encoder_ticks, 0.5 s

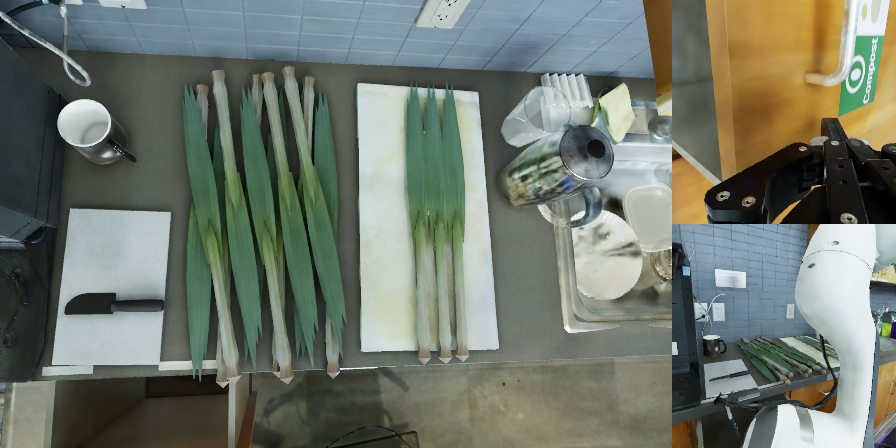R joints 55 42 26 -119 -82 119 61, 227 496 24, 69 -10 -71, -71 10 -70, 0. Camera 489 141 998, 15 -16 -97, -16 -98 14
2675,2523,2340,693,1112,3400,2744,0

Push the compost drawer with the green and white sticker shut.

2684,2540,2336,706,1106,3392,2752,0
